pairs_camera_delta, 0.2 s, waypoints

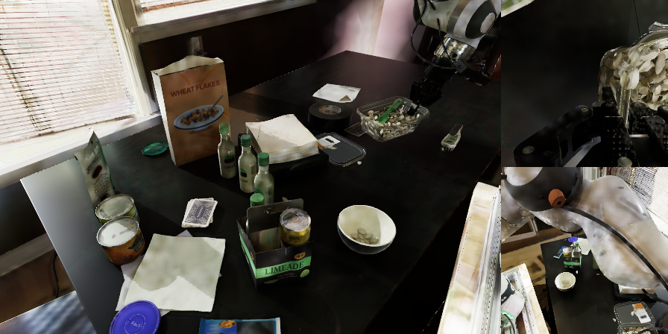R 511 -172 949, -36 81 46, -86 -9 -50, 9. Camera 541, -4 -81 -59

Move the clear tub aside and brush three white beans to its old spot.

position x=+11 y=+22 z=+30 rotation rx=-2.4 ry=-1.0 rz=-0.5 grip=-9
